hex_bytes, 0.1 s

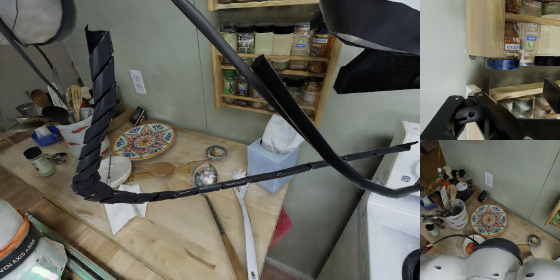R 244 68 462, 5 18 98, -100 2 5, 65. Camera 525, -5 59 81, 100 8 0

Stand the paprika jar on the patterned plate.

80080080080780A807413
